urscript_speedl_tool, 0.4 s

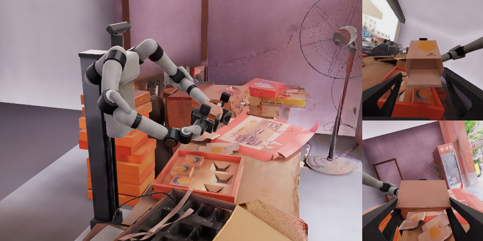R 130 552 1630, 47 -35 81, 88 31 -37, 79. L 158 599 1733, -29 -29 -91, -88 -29 37, 88. Camera 824, 0 34 94, 100 0 0

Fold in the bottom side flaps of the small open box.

speedl(in_tool([0.000, 0.000, 0.000, 0.00, 0.00, 0.00]), a=5) # right
rq_move(39) # right
speedl(in_tool([-0.002, 0.004, 0.042, 0.01, 0.03, -0.02]), a=5) # left
rq_move(0) # left
